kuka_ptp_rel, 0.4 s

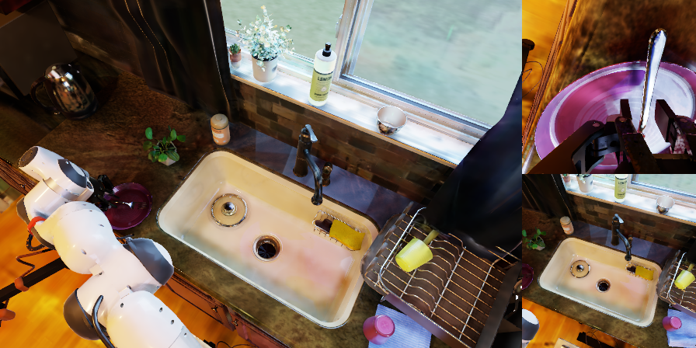R joints 77 62 -6 -52 -13 107 140, 278 711 29, 26 -18 -95, 87 46 15, 30. Camera 78 -28 1074, 46 29 -84, 54 -84 0

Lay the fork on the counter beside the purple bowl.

PTP_REL {A1 0.00, A2 -0.42, A3 0.04, A4 -0.57, A5 0.05, A6 0.07, A7 0.05}
GRIP(0.0)
